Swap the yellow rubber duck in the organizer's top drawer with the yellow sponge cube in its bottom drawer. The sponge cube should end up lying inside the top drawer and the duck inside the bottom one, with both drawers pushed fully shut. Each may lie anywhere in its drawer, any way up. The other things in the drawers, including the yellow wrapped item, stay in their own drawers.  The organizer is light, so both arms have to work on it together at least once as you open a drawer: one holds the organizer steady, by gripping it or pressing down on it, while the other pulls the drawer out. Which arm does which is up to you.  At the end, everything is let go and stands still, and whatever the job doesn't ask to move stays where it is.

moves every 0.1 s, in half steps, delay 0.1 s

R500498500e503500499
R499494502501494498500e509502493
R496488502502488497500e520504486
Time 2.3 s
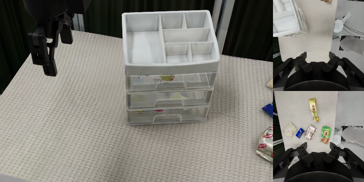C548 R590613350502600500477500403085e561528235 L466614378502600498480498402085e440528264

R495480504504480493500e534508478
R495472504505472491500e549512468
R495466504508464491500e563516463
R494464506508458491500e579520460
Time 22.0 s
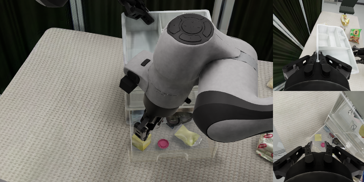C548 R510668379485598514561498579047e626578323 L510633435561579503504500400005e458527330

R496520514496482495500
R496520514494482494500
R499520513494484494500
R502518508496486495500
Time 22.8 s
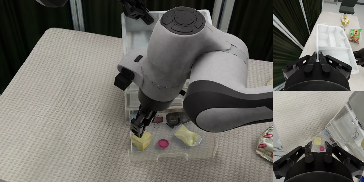C548 R507669382484598511554500584047e623580327 L510633435561579503504500400005e458527330

R513512498499494495500
R510510499498494496500
R504508500
R502504501
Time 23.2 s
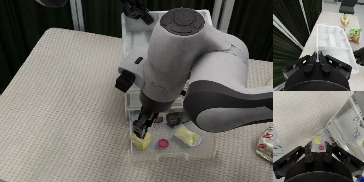C548 R509671381486598510552499585047e623581327 L510633435561579503504500400005e458527330

hold
hold
hold
hold
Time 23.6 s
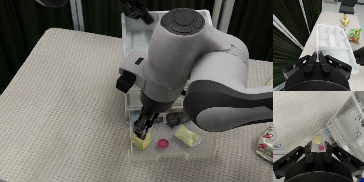C548 R509671381485598509552500586047e624581327 L510633435561579503504500400005e458527330

hold
R500502500508512510500
R500506500514522520500
R500512500514522520500
R502516492511516516500
R501514491507510511500
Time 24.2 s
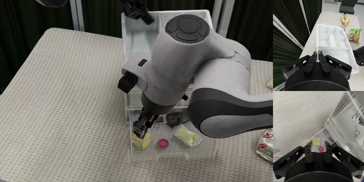C548 R509673382482597514557499582047e625582326 L510633435561579503504500400005e458527330

R497512494506506510500
R494512494507504509500
R495512497507504509500
R495508497507506509500
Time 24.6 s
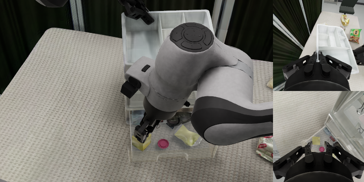C548 R509675382481597514558499582047e626584326 L510633435561579503504500400005e458527330

R495504497505506507500
R488498497506504506500
R482496499508504507500
R482496499508504507500
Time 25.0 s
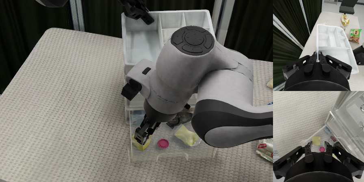C548 R509677381481597514558500581047e626585326 L510633435561579503504500400005e458527330

R484496500506504506500
R488502500506504506500
R490508501506506506500
R492514502506506506500
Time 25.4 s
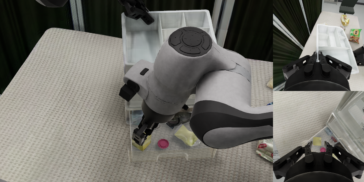C548 R508677381481597514558500582047e625585326 L510633435561579503504500400005e458527330

R492512502506506506500
R491512504506504506500
R490512506507504509500
R490514506507504509500
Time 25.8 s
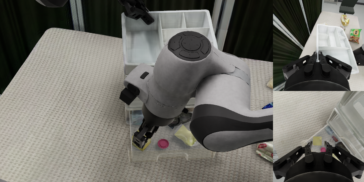C548 R509679381481597514558500582047e625586327 L510633435561579503504500400005e458527330

R490512506508506507500
R490508506506506506500
R490502506506504506500
R490500506506504506460
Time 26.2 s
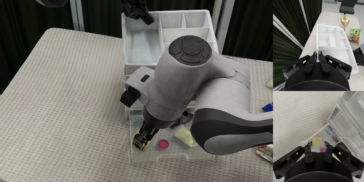C548 R509681381481597514558500581047e625587327 L510633435561579503504500400005e458527330

R490498506506504506460
R490498506506504506460
R493498505504504505466
R495500501502502504474
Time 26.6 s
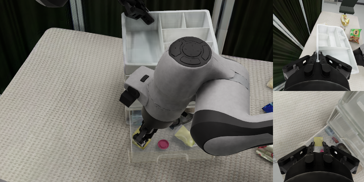C548 R508681381479597516559499581026e625587327 L510633435561579503504500400005e458527330

R498500499501502503474
R498498499502500501474
R501498498
hold
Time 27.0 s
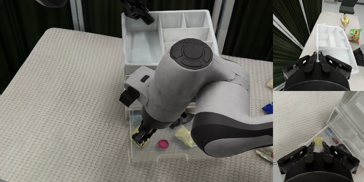C548 R507681382478596517560499580026e625587327 L510633435561579503504500400005e458527330

hold
hold
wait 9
R502454501500504500490
R502408501500506500490
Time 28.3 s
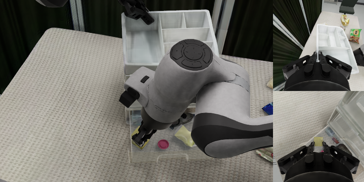C548 R507680381478596517560499580026e626586326 L510633435561579503504500400005e458527330

R503368499498510499490
R505348496498510496490
R508358491495522493490
R512378488493534489490
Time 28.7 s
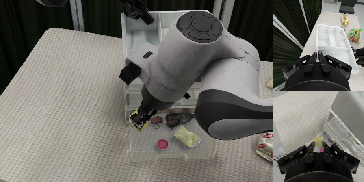C548 R506659383476595520565501576026e628581322 L510633436561579503504501400005e458527330

R516396489491544488490
R515402490489548487490
R516402493488552488490
R517398498488552488490
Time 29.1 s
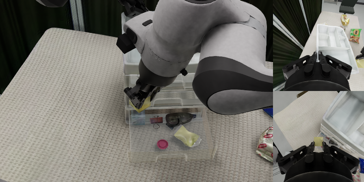C548 R507643382482596521581502559026e626572319 L510633436561579503504501400005e458527330

R518396501490554489490
R517394503490554489490
R515398506488552488490
R513402510488552488490
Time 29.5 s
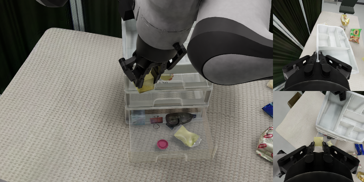C548 R508628382489597521594503535026e623564317 L510633436561579503504501400005e458527330

R507430536490544489490
R499454562490536489490
R494474573490526489490
R489490582489522491490
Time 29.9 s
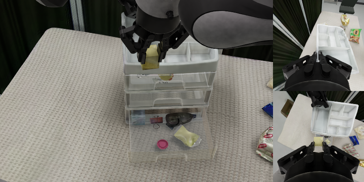C548 R510619390495597522599502516026e618558318 L510633436561579503504501400005e458527330

R488498588491520492490
R487502590491518492490
R488500565491514492490
R489516535492508493490
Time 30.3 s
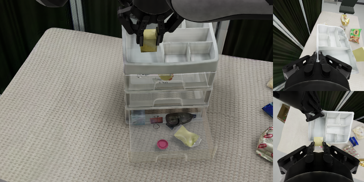C548 R509621404497598520600501507026e611557323 L510633436561579503504501400005e458527330

R491530511494504494490
R494536499494502494490
R494538499496502495490
R491536499
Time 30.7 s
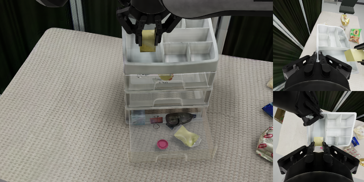C548 R509626405500598518600499505026e608558326 L510633436561579503504501400005e458527330

R489532498
R488528497
R486524496
R485522498
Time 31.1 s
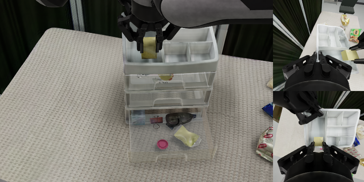C548 R510630405501598518600498504026e608558326 L510633436561579503504501400005e458527330

R485518498
R485518498
R485518498
R482514499
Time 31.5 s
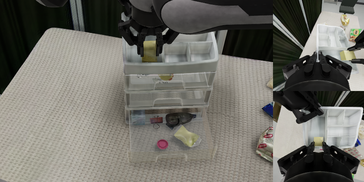C548 R510633405501598518600498504026e608559327 L510633436561579503504501400005e458527330

R482510499
R482506499
R482504499
R485504498
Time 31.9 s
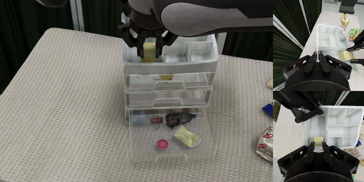C548 R510634405501598518600498504026e608559327 L510633436561579503504501400005e458527330

R487504499499498502519
R490502501499498502519
R495502501499500502519
R498500503499500502512
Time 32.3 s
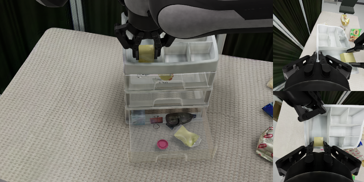C548 R508634404501598518600498505042e607559327 L510633436561579503504501400005e458527330

R500500504
R500498504
hold
hold
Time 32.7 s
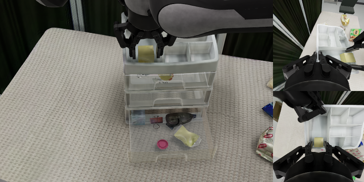C548 R508634405500598518600499505045e607560328 L510633436561579503504501400005e458527330

hold
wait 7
R506458490
R508418479
R522426450505498499500
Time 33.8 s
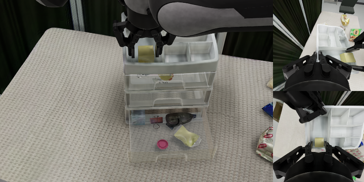C548 R507631405500598519600499505045e609559327 L510633436561579503504501400005e458527330

R537452424510500499500
R552488403511500497500
R550512415506502497500
R549526417513504498500
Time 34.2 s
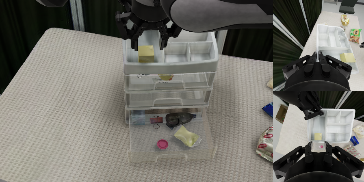C548 R511624397499597522600499507045e614557320 L510633436561579503504501400005e458527330

R543534419516504500500
R543538411520504502500
R540558428520502502490
R536578451519502504490
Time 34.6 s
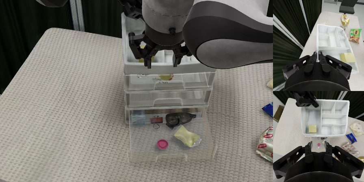C548 R517629388501595531600497506043e621556313 L510633436561579503504501400005e458527330

R530592469518502506493
R526602480515502506500
R523604484513502505500
R521600487513502505500
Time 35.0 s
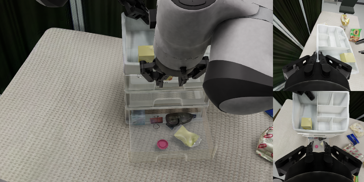C548 R522642388501591540600497506036e625558309 L510633436561579503504501400005e458527330

R515572486509502505500
R508548498503502506500
R501528510501502505500
R496520523500504504500
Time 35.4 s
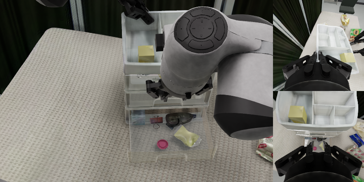C548 R524651388500590544600497506036e626560311 L510633436561579503504501400005e458527330

R493518531
R490516524
R491512523
R492510521
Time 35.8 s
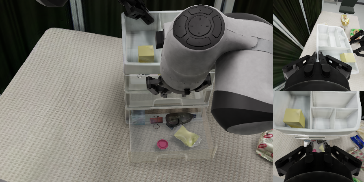C548 R524652393501590544600497505036e625560313 L510633436561579503504501400005e458527330

R493508519
R496508511
R494508510
R494508510
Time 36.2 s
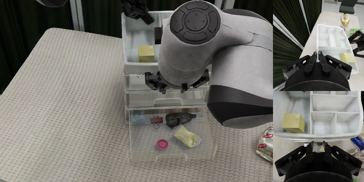C548 R524652396501590544600497504036e623561315 L510633436561579503504501400005e458527330

R495508513
R494508515
R495508509
R495508504
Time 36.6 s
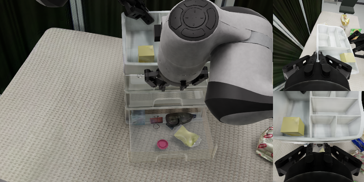C548 R524653398501590544600497503036e623561316 L510633436561579503504501400005e458527330

R496506502
R496506502
R496506502
R496506502
R499504502
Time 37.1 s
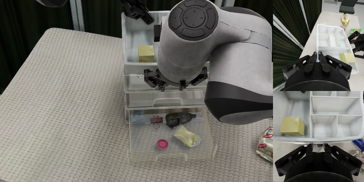C548 R523653398500590544600498504036e623562316 L510633436561579503504501400005e458527330

hold
hold
hold
hold
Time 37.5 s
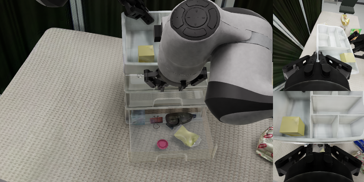C548 R523653398499590543600499505036e623562316 L510633436561579503504501400005e458527330

hold
R500500500502500501532
R500500500502500501532
R503500499500500500529
R508498502501500498520
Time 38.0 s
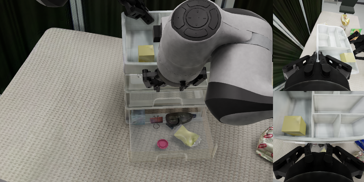C548 R522654398498590543600500505053e623562316 L510633436561579503504501400005e458527330

R506498501501500498515
R506498501501502498515
R506498501501502498515
R506498501501502498515
R506498501501502498515
R506498501501502498515
R506498501501502498515
R506498501501502498515
R506498501501502498515
R507500492501502498515
R506504485501502498515
R509504466501502498515
R508504447500502500515
